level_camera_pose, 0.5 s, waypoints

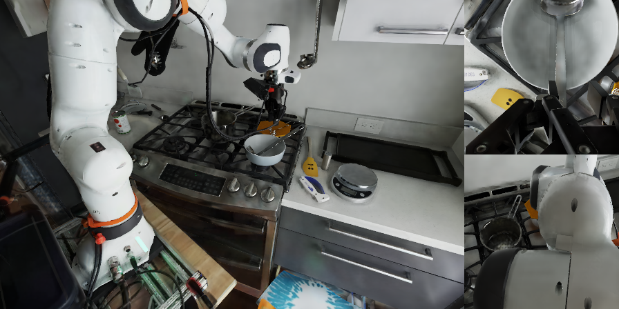R 159 439 830, 5 100 2, -34 0 94, 38. Camera 656, -1 59 81, 100 2 0
R540610457505600502466500594038

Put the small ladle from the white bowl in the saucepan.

R559627465519598506466501594038
